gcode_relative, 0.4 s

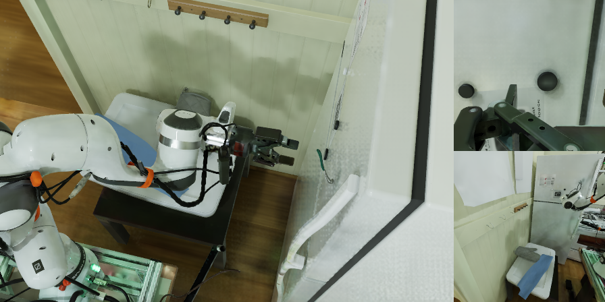R 579 325 773, 100 -2 0, 0 0 -100, 87. Camera 534 -179 1757, -11 43 -90, 97 23 -1

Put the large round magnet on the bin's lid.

G91 G1 X0.3 Y-0.5 Z0.0 A0.0 B0.0 C0.0 S88.0
